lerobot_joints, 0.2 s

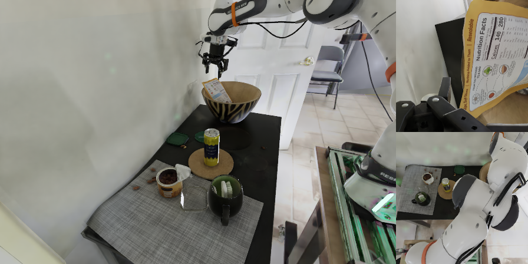R joints -41 47 14 -64 -8 118 -107, 678 -416 215, 13 -3 -99, -97 22 -14, 80. Camera 320 563 540, 35 -75 -56, -91 -41 -2
{"j1.pos": -41.0, "j2.pos": 47.2, "j3.pos": 14.0, "j4.pos": -63.9, "j5.pos": -7.8, "j6.pos": 117.9, "j7.pos": -106.7, "grip.pos": 90}

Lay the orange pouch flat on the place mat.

{"j1.pos": -41.1, "j2.pos": 48.9, "j3.pos": 13.6, "j4.pos": -66.6, "j5.pos": -8.1, "j6.pos": 122.7, "j7.pos": -106.2, "grip.pos": 90}
